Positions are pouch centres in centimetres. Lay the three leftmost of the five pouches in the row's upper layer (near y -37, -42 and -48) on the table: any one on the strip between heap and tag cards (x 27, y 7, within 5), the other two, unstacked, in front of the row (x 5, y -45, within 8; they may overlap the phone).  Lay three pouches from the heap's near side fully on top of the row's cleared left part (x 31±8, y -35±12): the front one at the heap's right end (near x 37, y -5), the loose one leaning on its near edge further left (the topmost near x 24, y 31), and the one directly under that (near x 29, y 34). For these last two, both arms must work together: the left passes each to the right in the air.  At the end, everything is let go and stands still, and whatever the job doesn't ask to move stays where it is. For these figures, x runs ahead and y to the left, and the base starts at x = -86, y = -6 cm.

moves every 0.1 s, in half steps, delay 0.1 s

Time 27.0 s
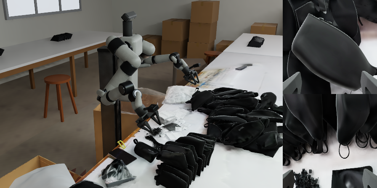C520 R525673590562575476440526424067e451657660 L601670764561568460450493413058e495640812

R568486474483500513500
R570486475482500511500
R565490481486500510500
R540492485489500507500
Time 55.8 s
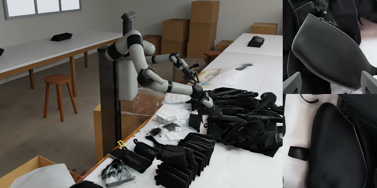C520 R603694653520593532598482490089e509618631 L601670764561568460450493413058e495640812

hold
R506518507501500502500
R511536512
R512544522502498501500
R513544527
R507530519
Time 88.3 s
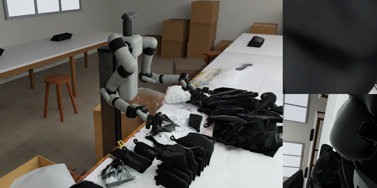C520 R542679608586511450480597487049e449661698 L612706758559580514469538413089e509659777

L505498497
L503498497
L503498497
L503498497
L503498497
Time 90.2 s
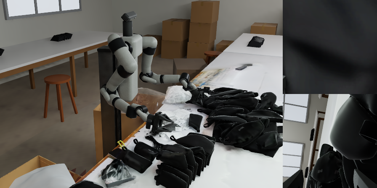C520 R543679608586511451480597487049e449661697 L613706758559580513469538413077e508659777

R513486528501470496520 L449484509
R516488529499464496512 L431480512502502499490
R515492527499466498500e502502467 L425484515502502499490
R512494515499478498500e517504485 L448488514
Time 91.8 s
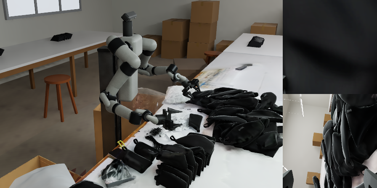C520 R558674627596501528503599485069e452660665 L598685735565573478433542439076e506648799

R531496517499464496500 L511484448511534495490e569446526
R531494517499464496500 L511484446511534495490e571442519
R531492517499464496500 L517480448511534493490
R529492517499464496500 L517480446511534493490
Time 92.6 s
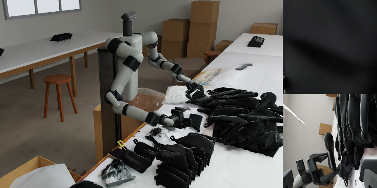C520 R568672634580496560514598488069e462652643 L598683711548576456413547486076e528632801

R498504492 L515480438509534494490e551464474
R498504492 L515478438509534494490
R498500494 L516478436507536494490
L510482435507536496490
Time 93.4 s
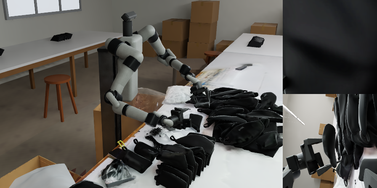C520 R567673634580496560513598489069e462652643 L599680686522581446419546536076e543623787

L510484433507536494490
L505484433505536495490
Re494492493 L505488457503520497490
Re494492493 L507488463503518497490
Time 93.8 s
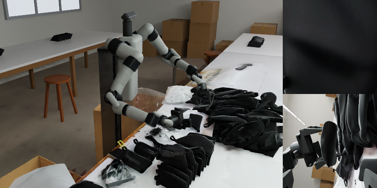C520 R567673633580496559514598488069e462652643 L598679674510583445429545555076e548622778

R499502504 L507492463505522497490
R500504508 L508492461505522495490
R499502504 L509484471500512494490
L509488479501508496490
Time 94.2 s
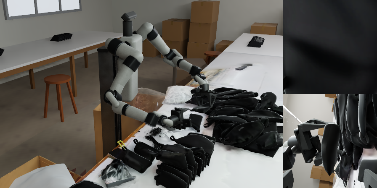C520 R567673633580496560513598488069e461651642 L598678667504584447437544565076e551621771

L508494481501510498490
L512494482501510498490
L509488479501510496490
L510490483501508496490
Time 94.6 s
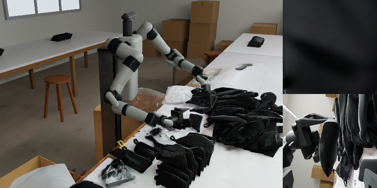C520 R567673633580496560513598488069e461651642 L598678665499585448442542570076e552620767

L508492483501508498490
L509494485503508497490
L507492488501506496490
L508492492
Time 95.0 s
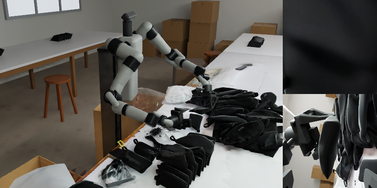C520 R567673633580496560514598488069e461651642 L598678662496586449446541573076e553619764

L510496499
L509498502
L508496500
L508496500
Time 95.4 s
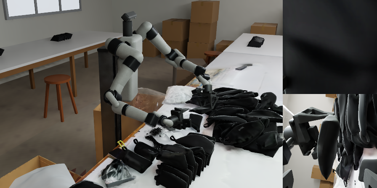C520 R567673633580496560514598488069e461651642 L599678662497586449447542574076e553619763

L506496500
L504496499
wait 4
R523498517
R546496534
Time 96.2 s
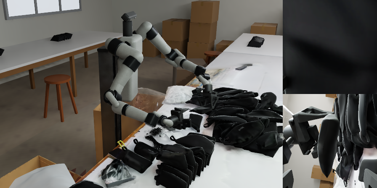C520 R568674634580497560512599488069e462652642 L599677662497586449447542574075e553619763

R536494528
R536486518
R537492521
R540490527
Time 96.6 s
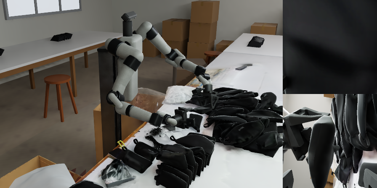C520 R575674640580497560512599489069e466653644 L599677661498586449447542574075e553619763

R524492514
R521492509
R521496511499500502500
R522496513
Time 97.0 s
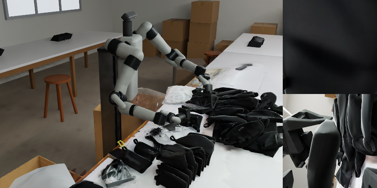C520 R579673643580498560512599488069e469654646 L599677662498586449447542574075e553619763

R517494508
R515496509
R515498509
R516498506
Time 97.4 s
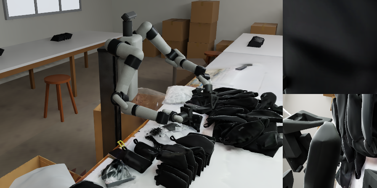C520 R582673645580498560512599488069e471655646 L599677662498586449447542574075e553619763

R516498504
R511498503
R504498501
hold
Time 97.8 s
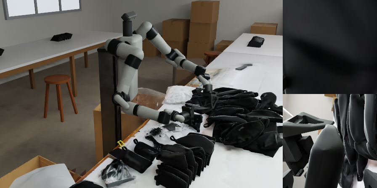C520 R584673646580497560512599489069e472655647 L599677662498586449447542574075e553619763

hold
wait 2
R502500499500500500460
R502500499500500500460
R501498498500502500460
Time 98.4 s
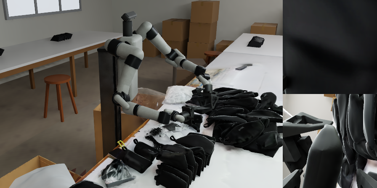C520 R584673646580497560512599489034e472655647 L599677662498586449447542574075e553619763

R500498500500500500465
R500500500500500500478
R499498498500500500479
R499500498500500500479
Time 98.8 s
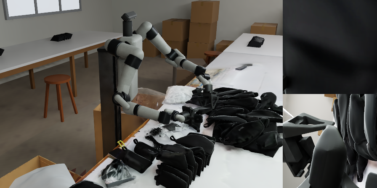C520 R584672646580497560512599489021e473655647 L600677662498586449447542574075e553619763

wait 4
L500500500500500500515
L500500500500500500515
L498500501500500500514
R501498496
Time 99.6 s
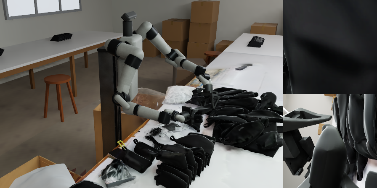C520 R584673647580497561512599489021e473655647 L600677661498586449447543573088e553619763

R501498496
R501498496
R501498496
R501498496 L518498520
R501498496 L535498540
R481504476498506501490 L540488558
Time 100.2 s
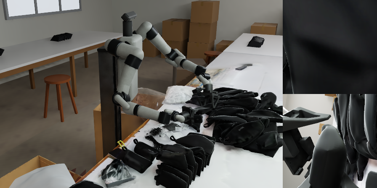C520 R584672647580496561512599490021e471655647 L600676661497585447449545574088e553618764

R459514455499510502490 L545484577506494500500
R459518447497512503490 L544490575510492497500
R475514482502516506490 L514476554501492502500
R487502499503526505490 L484458541495492505500
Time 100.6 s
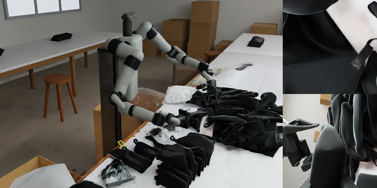C520 R578676638585500552508599486021e467656649 L607672674499586448446543572089e553615772

R490496492503534505490 L483464552495480505500
R488502495503534505490 L487482561496470509500
R490500492503534505490 L481486555492468510500
R491496490501534504490 L477490554490468511500
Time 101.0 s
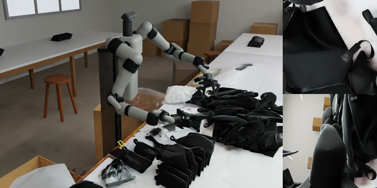C520 R576677634596505528499599485020e462661662 L603664683503583444433543560089e550612785

R492496486501534504490 L475488556490466511500
R492500486502534506490 L477488556492466510500
R492500484502534506490 L479484555492468510500
R491498488502534506490 L479484553490468511500
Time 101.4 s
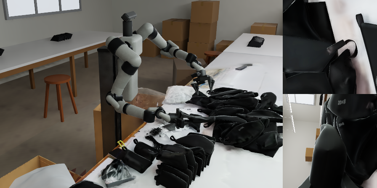C520 R574678628599510502491599486020e460664675 L597661692510579440418541541089e544610796

R494498491502532506490 L491492536495480505500
R496496491503532503490 L498502517501492502500
R499494498502518501490e506500538 L503502503e498502501
R498494499501520502490e508498539 L502502501
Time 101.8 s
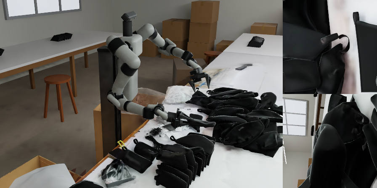C520 R573680624597514481484598490020e461665686 L596660697513579440414539533089e541608801

R500492500501512502490e498498517 Le498500501
R500490500502518501490
R500492500501512502490e495498512 Le500500500
R504488509e489498497 Le500500500
